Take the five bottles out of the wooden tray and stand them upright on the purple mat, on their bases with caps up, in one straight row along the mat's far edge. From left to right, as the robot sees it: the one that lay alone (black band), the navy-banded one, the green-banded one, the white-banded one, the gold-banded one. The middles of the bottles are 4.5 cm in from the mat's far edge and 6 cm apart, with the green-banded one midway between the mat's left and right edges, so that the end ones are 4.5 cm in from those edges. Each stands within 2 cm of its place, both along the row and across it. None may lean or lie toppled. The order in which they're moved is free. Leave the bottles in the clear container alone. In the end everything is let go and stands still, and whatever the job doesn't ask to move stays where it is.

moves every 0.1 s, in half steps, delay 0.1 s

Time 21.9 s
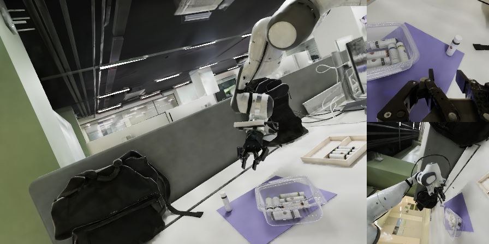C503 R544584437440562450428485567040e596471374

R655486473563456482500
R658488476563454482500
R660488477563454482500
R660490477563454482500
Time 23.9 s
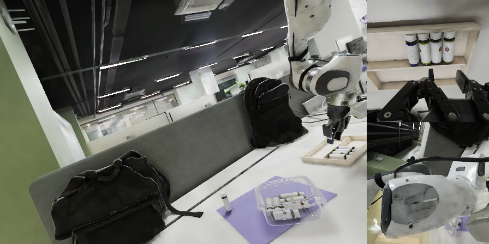C503 R640593442485592537406498466040e617444364

R574564536507490498500
R543540527504492498500
R520514516504492498500
R506496512504492498500
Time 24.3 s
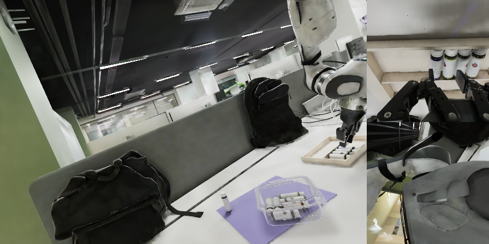C503 R649601443485592537406499465040e619449370

R500488513506492499500
R500486513506492499500
R498488512506492499500
R498488512506492499500
R498488512506494499500
R500488510504494501500
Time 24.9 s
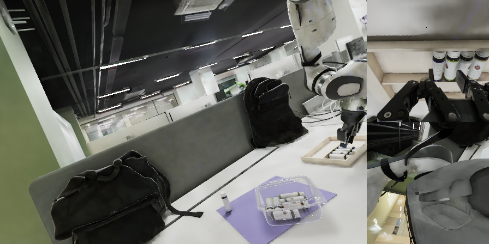C503 R649600444485591538407500464040e619450370

R499490507
R497492503
R497494500
R497498497
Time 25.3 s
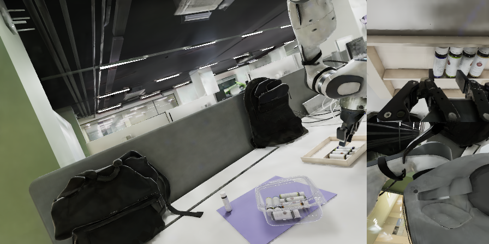C503 R649599445484591539407500462040e619449370

R498500496
R499500494
R499500494
R499500494
R499500494
R499500494
hold
